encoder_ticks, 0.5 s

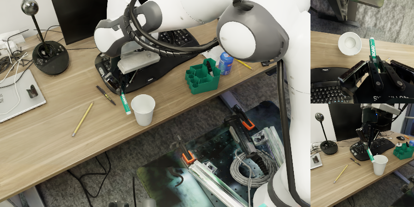R joints 20 27 1 -109 16 129 -2, 546 261 192, -18 19 -97, -18 96 22, 16. Camera -121 463 1048, 53 -26 -80, -46 -89 -1
2273,2360,2064,809,2229,3521,2028,16

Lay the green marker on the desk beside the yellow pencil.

2260,2543,2064,1032,2338,3378,2240,0
